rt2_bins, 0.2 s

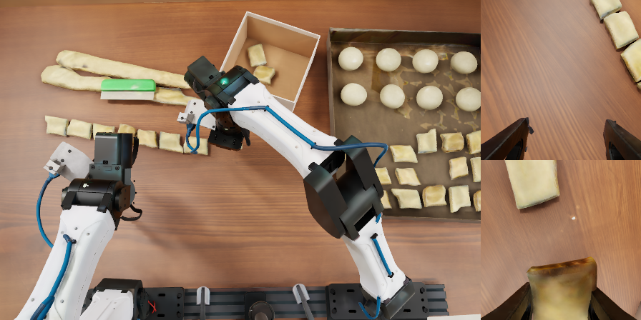R 352 49 75, 5 4 -100, 96 -29 3, 37. L 243 329 126, 32 55 -77, 85 -53 -2, 52. Camera 38 27 919, 29 0 -96, -2 -100 -1

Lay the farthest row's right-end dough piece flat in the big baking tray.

0 129 105 133 127 129 131 158 128 128 128 128 128 128 113
